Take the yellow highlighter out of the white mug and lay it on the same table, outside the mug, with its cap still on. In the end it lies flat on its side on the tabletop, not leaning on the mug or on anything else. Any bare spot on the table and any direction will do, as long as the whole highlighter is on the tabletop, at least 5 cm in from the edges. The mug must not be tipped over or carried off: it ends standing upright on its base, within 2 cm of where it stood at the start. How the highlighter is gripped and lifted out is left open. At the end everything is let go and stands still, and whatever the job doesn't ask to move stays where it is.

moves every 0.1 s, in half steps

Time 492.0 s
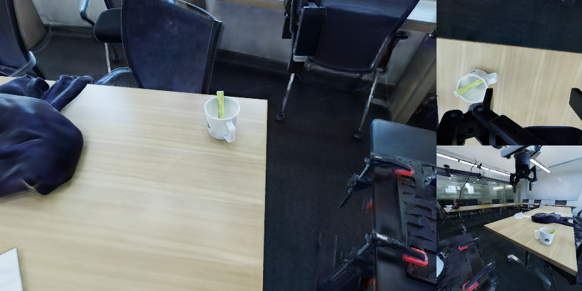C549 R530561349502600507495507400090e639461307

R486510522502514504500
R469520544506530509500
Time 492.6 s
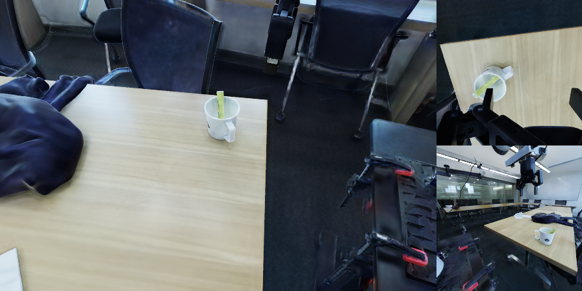C549 R525566356497599510472509404090e633461309

R453536565513552513500
R455536561513552513500
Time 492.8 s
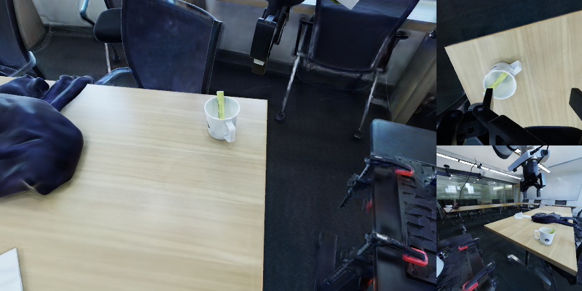C549 R522570361495599514456511411090e629461310

R455536557513554513500
R457536555513554513500
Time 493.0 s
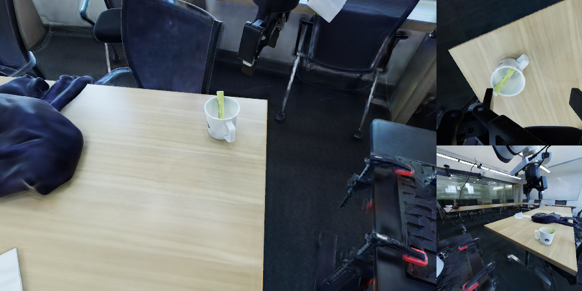C549 R519573365494598517445511417090e625462312

R457538555513554513500
R458538554513552513500
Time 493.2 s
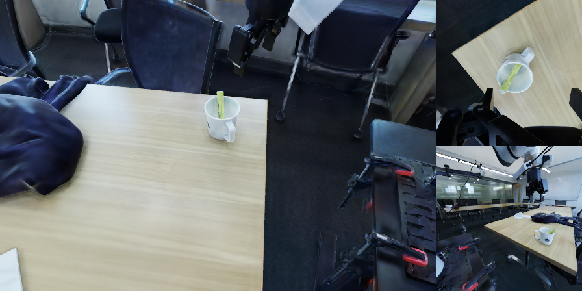C549 R517575368494598521434512426090e622462313

R458540554513552513500
R458540554513552513500
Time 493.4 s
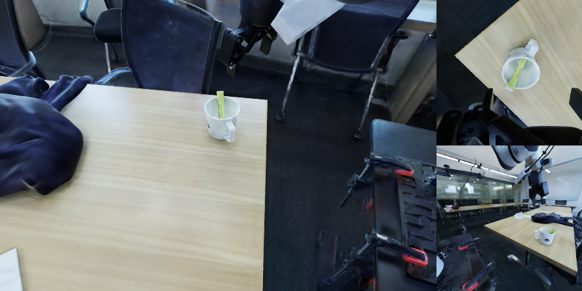C549 R515579371494597524425511435090e618463315

R458542554513552513500
R458544554513552516500
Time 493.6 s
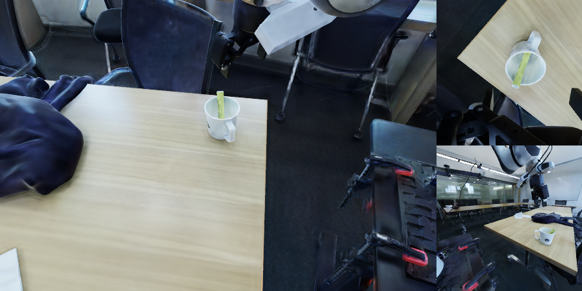C549 R513582374495596528416511446090e615464316

R458548554513552516500
R458550556513554516500
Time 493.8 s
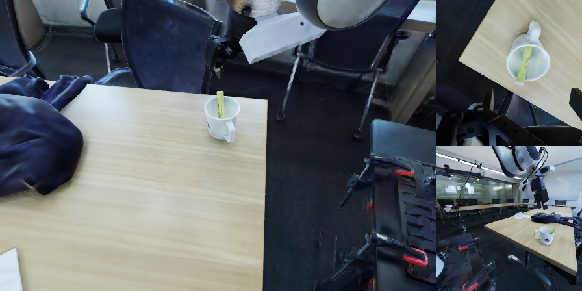C549 R511585377495595531410509458090e611466318

R460550557512552515500
R459546555510546514500
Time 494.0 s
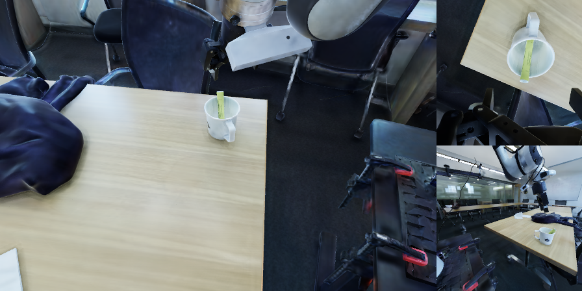C549 R509589380496594534405507470090e606467320

R463540545510538511500
R468532538508530510500
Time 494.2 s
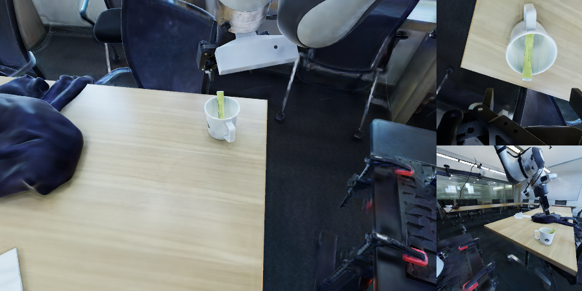C549 R508592383498594535402505479090e603469322

R469526532509524508500
R474520528507520507500
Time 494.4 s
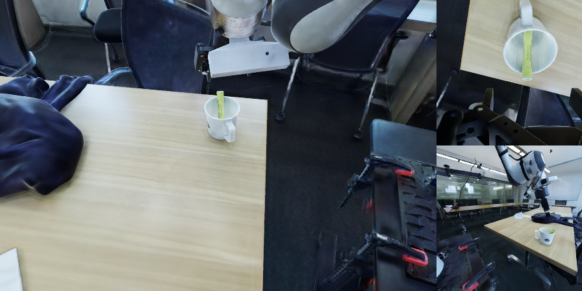C549 R507595385498593536401504485090e600471323

R476516525507516507500
R477514523506514506500
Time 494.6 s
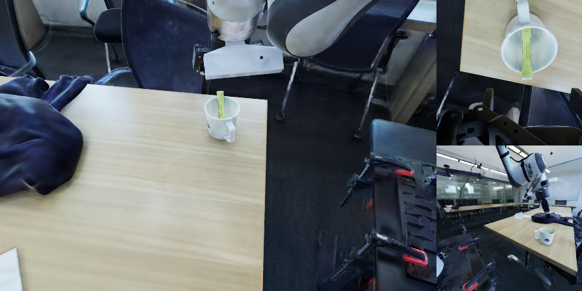C549 R506596386499593537401503489090e599471323

R480512523507512504500
R480512523507512504500
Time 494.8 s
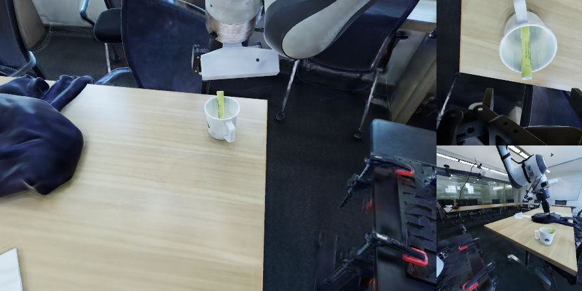C549 R505597387499593538400502492090e597472324

R481512521507510504500
R483508518505508503500
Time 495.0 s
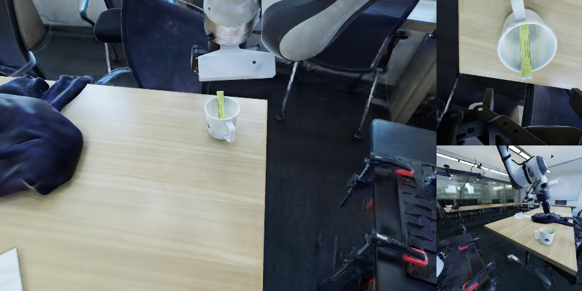C549 R505598388500592538400502494090e596473324

R486504515505504503500
R488500511
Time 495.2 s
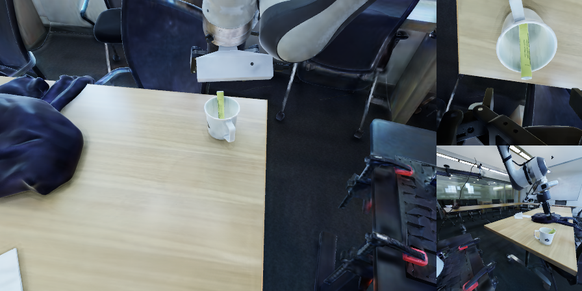C549 R504599388500592538400502496090e595474324

R489498510
R490496508
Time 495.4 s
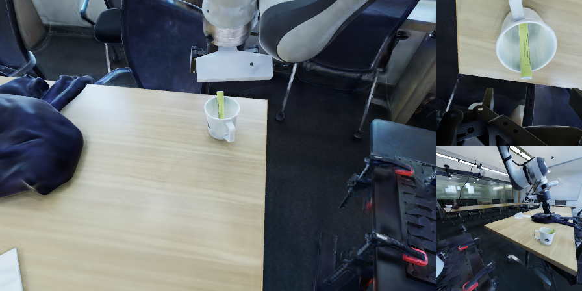C549 R504599388500592539400502496090e595474324

R490496508
R491498506
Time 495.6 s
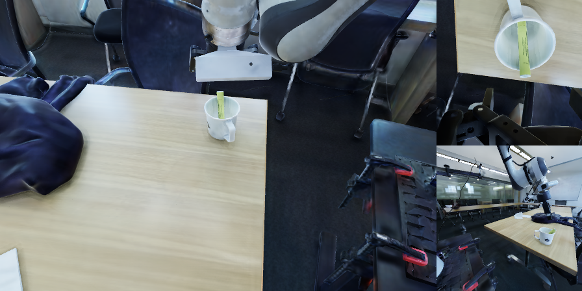C549 R504598389499592540400501496090e595474324

R494500506
R496500502
